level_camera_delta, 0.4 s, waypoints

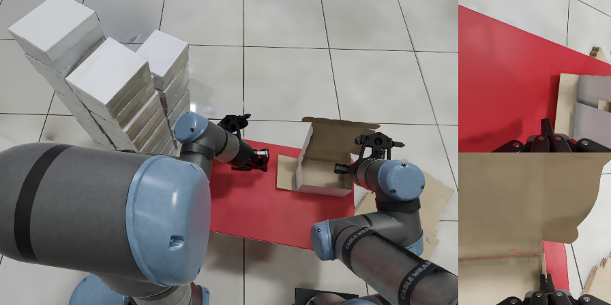R 365 831 349, 7 89 45, 99 0 -16, 3. L 119 844 359, 64 77 2, 77 -64 3, 0. Camera 886, 2 90 43, 100 -2 0

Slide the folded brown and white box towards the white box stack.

R499480501500500500497 L500500500500500500499
